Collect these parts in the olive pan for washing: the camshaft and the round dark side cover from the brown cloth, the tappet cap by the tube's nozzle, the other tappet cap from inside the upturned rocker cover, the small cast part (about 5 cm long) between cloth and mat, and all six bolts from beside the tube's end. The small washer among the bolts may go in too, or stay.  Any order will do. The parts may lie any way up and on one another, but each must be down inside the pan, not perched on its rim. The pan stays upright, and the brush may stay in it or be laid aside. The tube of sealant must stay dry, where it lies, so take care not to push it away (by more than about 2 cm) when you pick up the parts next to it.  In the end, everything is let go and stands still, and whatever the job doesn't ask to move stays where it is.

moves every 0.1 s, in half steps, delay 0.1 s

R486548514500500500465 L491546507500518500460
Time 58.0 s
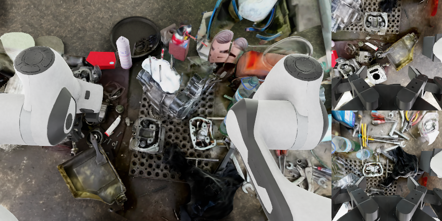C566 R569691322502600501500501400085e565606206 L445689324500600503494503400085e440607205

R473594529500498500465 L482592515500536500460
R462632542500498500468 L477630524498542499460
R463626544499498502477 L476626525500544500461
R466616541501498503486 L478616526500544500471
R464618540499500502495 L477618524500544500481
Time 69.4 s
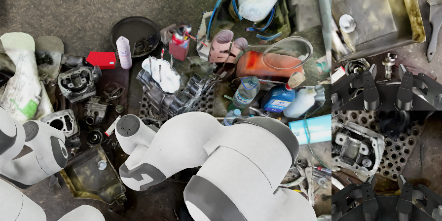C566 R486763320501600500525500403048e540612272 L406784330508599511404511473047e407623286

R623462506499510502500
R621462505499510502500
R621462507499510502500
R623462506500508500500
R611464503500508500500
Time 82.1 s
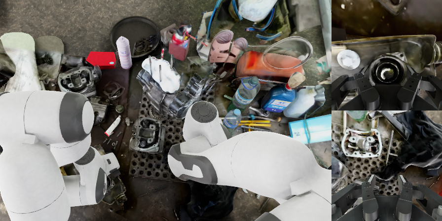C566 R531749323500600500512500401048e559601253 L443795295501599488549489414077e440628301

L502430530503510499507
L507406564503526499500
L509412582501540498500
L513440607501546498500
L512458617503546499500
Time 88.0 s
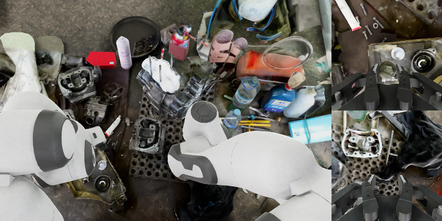C566 R531749323500600500512500401048e559601253 L429778314499600500554500416035e435617289

L493584472501482498490
L501580498
L506550513
L504530506
L503510503
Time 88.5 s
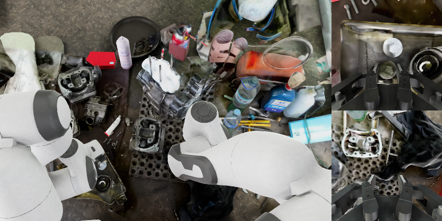C566 R531749323500600500512500401048e559601253 L428794310499600500560500420035e427631303

L502504501
hold
hold
hold
hold
hold
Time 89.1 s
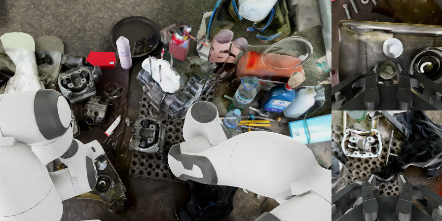C566 R531749323500600500512500401048e559601253 L428795310500600500560500420035e427631303

hold
hold
hold
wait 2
L501500503500500500514
L501500503500500500511
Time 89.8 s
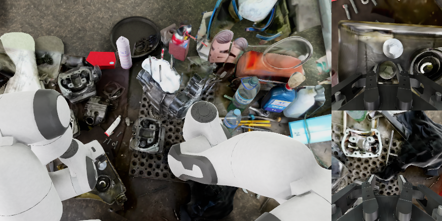C566 R531749323500600500512500401048e559601253 L428795310500600500560500420035e428629301

L504466508500498500511
L507432515499496502505
L522410546497488501500
L535416570498482499500
L543442594498480499500
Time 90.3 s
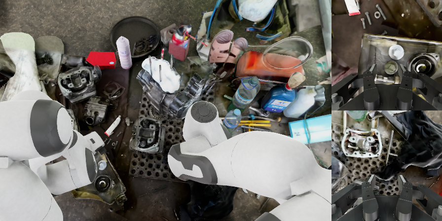C566 R531749323500600500512500401048e559601253 L432780319500600500567500425046e435619293

L538456596497478501500
L534506589497478501500
L535550580500478500500
L515586552500480500500
L511582540500484500500
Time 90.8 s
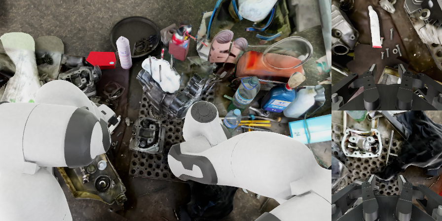C566 R531749323500600500512500401048e559601253 L440785340499600500580500440046e447620293

L512536521500492500500
L505506510
L500492500
L501496498
hold
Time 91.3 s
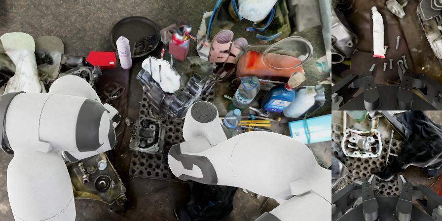C566 R531749323500600500512500401048e559601253 L441790343499600500582500443046e448627301

hold
hold
hold
hold
hold
L499516497501500498485
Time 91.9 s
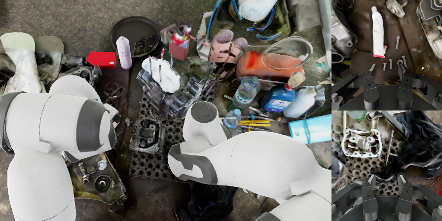C566 R531749323500600500512500401048e559601253 L442790343499600500582500443046e448628302

L499532496501500498485
L499536497501500498489
L499528502
L504512506
L501510503
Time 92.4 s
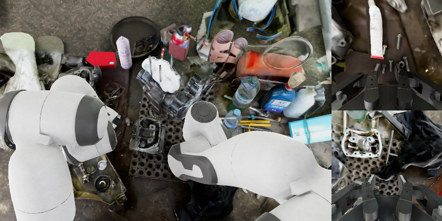C566 R531749323500600500512500401048e559601253 L442795342500600499582499443031e446632305

L500508500
L499504502
L501502503
hold
hold
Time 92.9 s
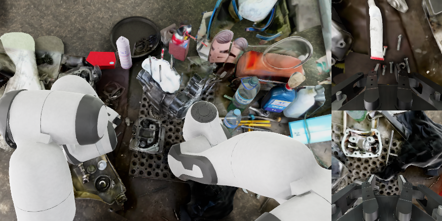C566 R531749323500600500512500401048e559601253 L442796342500600499582499443031e446633306

hold
hold
hold
hold
hold
L500500500500500500469
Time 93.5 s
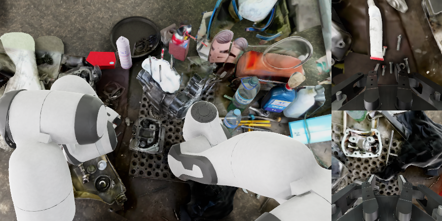C566 R531749323500600500512500401048e559601253 L442796342500600500582500443031e446633306

L500500500500500500469
L500502500500500500473
L500502500500500500483
L497502501500500500488
L497502503500500500488
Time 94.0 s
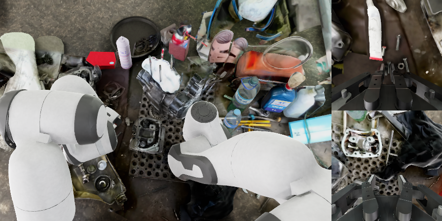C566 R531749323500600500512500401048e559601253 L442796342501600500582499443012e446630303

L497464503500500500488
L497428503
L495396485500488500490
L490396469497476501490
L473444444497446501490
L466478435498420499490
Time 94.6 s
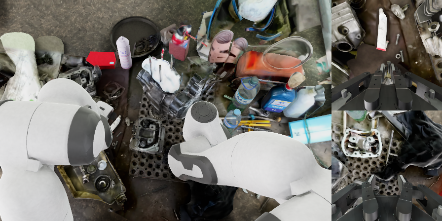C566 R531749323500600500512500401048e559601253 L439776338501600500593499462012e447618292

L459504424499414502490
L460500426501414503490
L474522442502430501490
L479548452501446498490
L488576479501472498490
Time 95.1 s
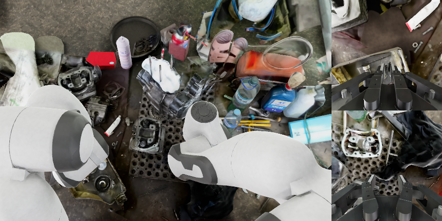C566 R531749323500600500512500401048e559601253 L429782321500600500595500531012e440619292

L496580501
L506556508
L506532502
L502506501
hold
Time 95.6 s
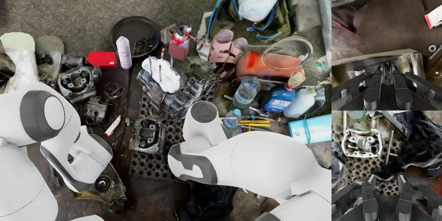C566 R531749323500600500512500401048e559601253 L429794321500600500594500534012e424632303

hold
hold
hold
hold
L501500498500500500514
L500500500500500500510
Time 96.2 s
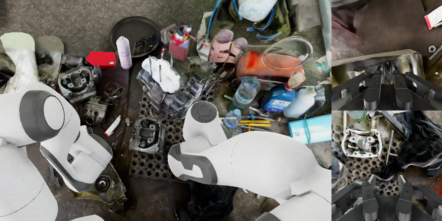C566 R531749323500600500512500401048e559601253 L429794321500600500594500534012e427630301

L504462506500506500510
L507424509500512500500
L530388530500536500500
L550388545498560499500
L566440572497574501500e608458436
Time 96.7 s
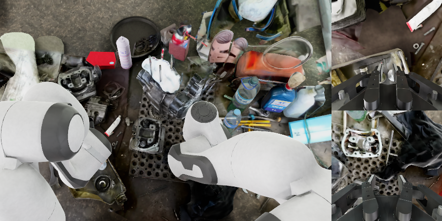C566 R531749323500600500512500401048e559601253 L433778325500600501599500514022e442619293

L580470596497582501500e572492477
L582524599498574499500
L559576580497564501500
L540586565497554501500
L549562564501548498500
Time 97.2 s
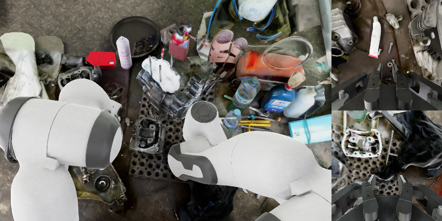C566 R531749323500600500512500401048e559601253 L451786347499600500586500450022e456623295

L530524534501526498500
L503508510
L492496497
L500494500
hold
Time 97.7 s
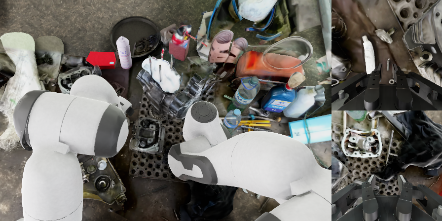C566 R531749323500600500512500401048e559601253 L454789351500600500580500440022e457630302

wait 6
L501518498500500500494
L499534497500500500494
L500538500
L501528504
L502514505
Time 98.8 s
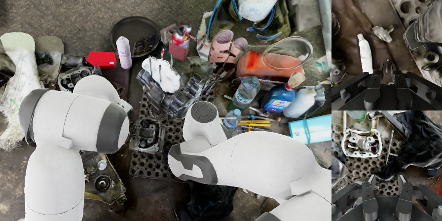C566 R531749323500600500512500401048e559601253 L454795350500600500580500440016e457633304

L501510503
L499510502
L501506503
L501502503
hold
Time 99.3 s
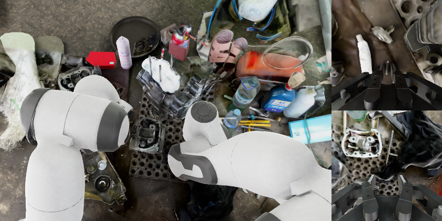C566 R531749323500600500512500401048e559601253 L455796350500600500580500440016e457634305

hold
hold
hold
hold
hold
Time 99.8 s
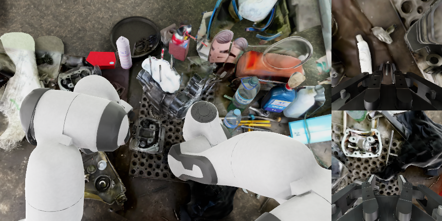C566 R531749323500600500512500401048e559601253 L454796351500600500580500440016e457635305

hold
L502500501500500500484
L501502503500500500484
L500502500500500500488
L498502499500500500493
L488466487500488500493
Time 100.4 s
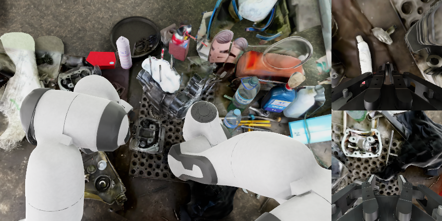C566 R531749323500600500512500401048e559601253 L455796351500600500580500440007e456632303

L478430473500476500493
L453406441498452499493
L438412418498430499493
L420446402497424501493
L420462402499424502493
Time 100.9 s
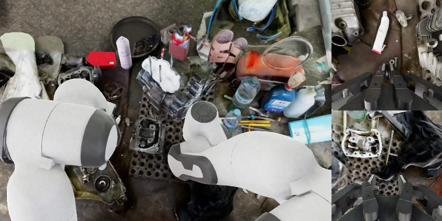C566 R531749323500600500512500401048e559601253 L441779336501600500599499485007e450621294

L428500411500430500493
L435528420500440500493
L467566456500468500493
L493584491500492500493
L510566514
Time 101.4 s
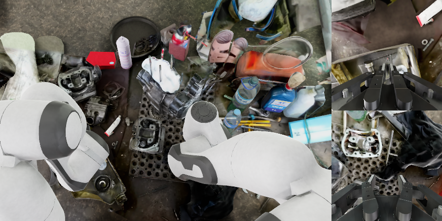C566 R531749323500600500512500401048e559601253 L429788320500600499596500527007e435622296

L502540505
L500506500
hold
hold
hold
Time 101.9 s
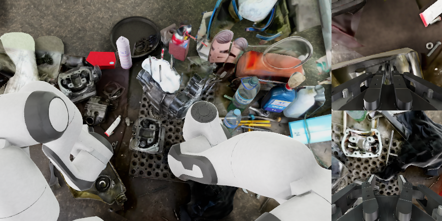C566 R531749323500600500512500401048e559601253 L429793321500600499596500527007e427631303

hold
L500500500500500500515
L499500502500500500515
L503468503500502500514
L504436506
L530408523500518500500
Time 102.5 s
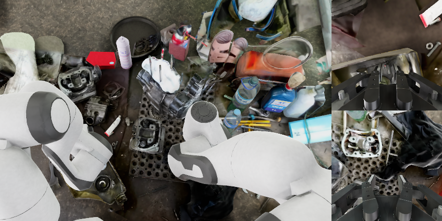C566 R531749323500600500512500401048e559601253 L428788322500600500597500526022e433627299

L552408538500534500500
L570448559500540500500e605462442
L580472573498540499500e574490471
L578518574498540499500
L561556562497540501500
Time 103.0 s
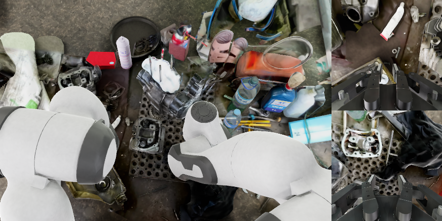C566 R531749323500600500512500401048e559601253 L447776336500600500600500492022e455617289

L538574541500532500500
L530568534501526498500
L512534515501514498500
L502510507
L504492501
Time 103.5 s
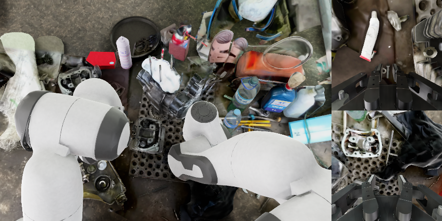C566 R531749323500600500512500401048e559601253 L452790343500600500596500473022e459628300

L503496499
hold
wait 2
L503516499500498500494
L503534499499498502494
L500538500
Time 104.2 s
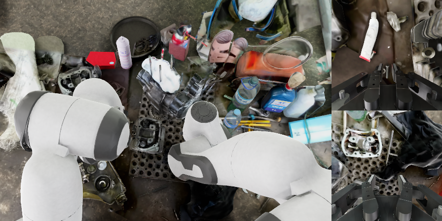C566 R531749323500600500512500401048e559601253 L453792342500600499597500474016e458629300

L499528504
L501510504
L499508502
L500506500
hold
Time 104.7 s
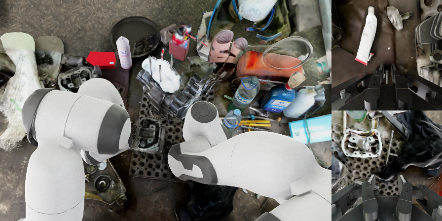C566 R531749323500600500512500401048e559601253 L453796343499600499597500474016e458633304

hold
hold
L499500502501500498484
L499500502501500498484
L497500501500500500487
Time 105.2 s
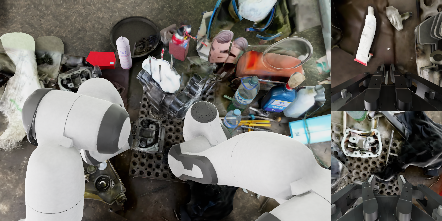C566 R531749323500600500512500401048e559601253 L453796343500600500597500474007e458633303

L498500499500500500493
L498462495500496500493
L493426491500490500493
L477390475498472499493
L466386458498456499493
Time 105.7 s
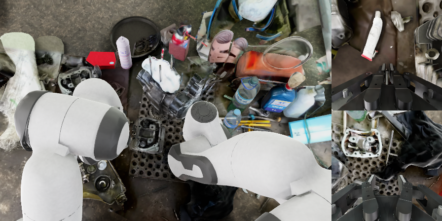C566 R531749323500600500512500401048e559601253 L451784342500600500599500484007e457625297

L432428434497452501493
L417462417497452501493
L412522418497452501493
L427552432502454501493
L461576461503468499493
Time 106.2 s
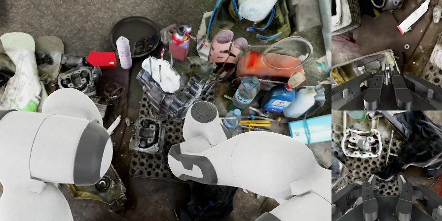C566 R531749323500600500512500401048e559601253 L432778323500600499596500529007e449616288

L477576481500482500493
L494550500501490498493
L499530502e422540529
L506516502
L504512501
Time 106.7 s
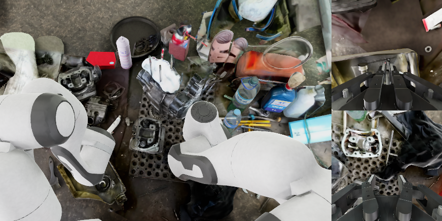C566 R531749323500600500512500401048e559601253 L430790321500600499593500537007e430628301

L497508501
hold
L504496501
hold
hold
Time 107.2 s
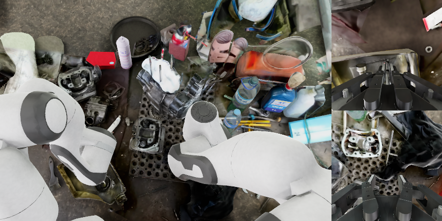C566 R531749323500600500512500401048e559601253 L429791321500600499593500537007e426630302

hold
hold
L499498502500500500514
L499500502500500500514
L500480500499506502513e565470485
L506470502500508500500
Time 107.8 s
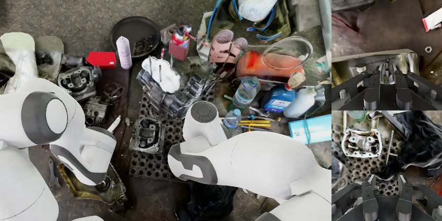C566 R531749323500600500512500401048e559601253 L429790321500600499593501536021e432627300

L517440506500510500500
L521446507496538501500e620442437
L518454509490566503500e605454438
L529460513488578504500
L525468513490574505500
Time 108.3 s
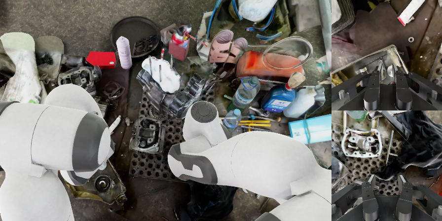C566 R531749323500600500512500401048e559601253 L435778323497600495600502493021e453617289

L524476517490572503500
L527478518490574503500
L533486520490574503500
L535492521492574504500
L531514521492566504500
